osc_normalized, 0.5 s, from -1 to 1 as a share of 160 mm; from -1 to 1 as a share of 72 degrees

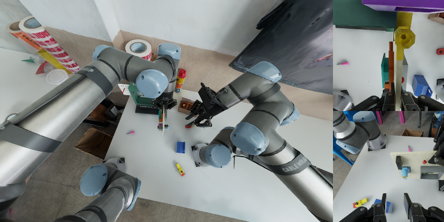R 180 -157 312, -19 59 -78, 97 -1 -24, 33. L 275 -48 246, -28 6 -96, -15 -99 -1, 8. Camera 69 6 762, 37 -13 -92, -15 -99 7

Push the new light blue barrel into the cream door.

[0.000, 0.000, 0.000, 0.000, 0.000, 0.000, 0.24, 0.000, 0.000, -0.026, 0.000, 0.000, 0.000, 1.00]
